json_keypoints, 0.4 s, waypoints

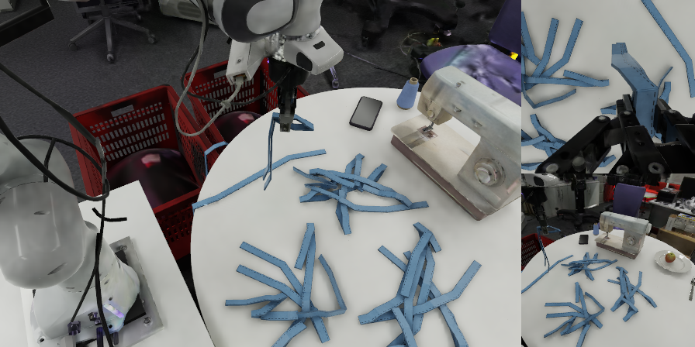R 456 20 344, 0 0 -100, 54 84 0, 20. Camera 144 -432 843, 31 55 -77, 87 -49 0
{"arm": {"points": [456.2, 19.9, 463.8, 445.4, 2.5, 343.9, 467.1, 36.6, 343.8]}}

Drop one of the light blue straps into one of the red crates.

{"arm": {"points": [459.0, 20.3, 461.2, 453.4, 11.4, 341.3, 464.1, 28.4, 341.2]}}
